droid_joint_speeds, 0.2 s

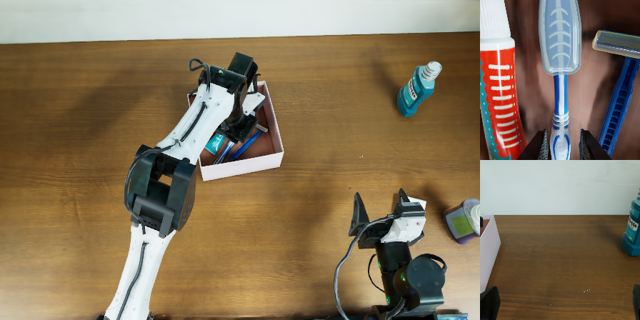R joints 0 2 4 -10 0 1, 244 -245 177, 99 2 -13, 2 -100 0, 82. L joints -25 145 128 -68 4 11, 456 21 24, 4 -10 -99, -59 -80 6, 20. Camera 39 35 907, 37 -2 -93, -4 -100 1

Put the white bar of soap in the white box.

[-0.97, 0.71, 0.59, -0.72, -0.57, -0.17, 0.16, 0.01, -0.05, 0.51, -0.33, 0.00, -0.03, 0.73]
